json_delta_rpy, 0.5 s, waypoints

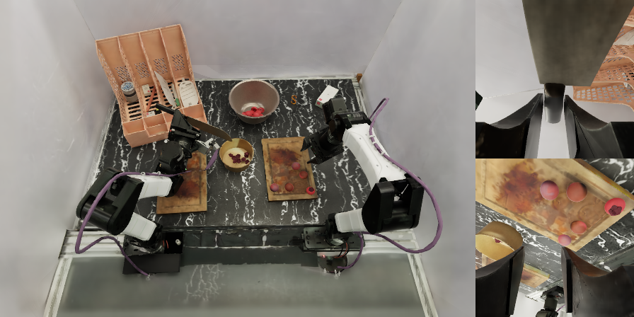R 253 -234 151, 24 8 -97, -87 -43 -25, 42. L 377 209 227, 99 -16 4, 9 31 -95, 22. Camera -203 23 971, 48 -1 -88, -4 -100 -1

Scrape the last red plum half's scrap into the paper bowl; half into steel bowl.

{"right": {"position": {"x": -67.0, "y": -24.3, "z": -45.6}, "rotation": {"roll": -2.8, "pitch": 10.1, "yaw": 3.3}}, "left": {"position": {"x": 0.0, "y": 0.0, "z": -0.1}, "grip": 0.00}}
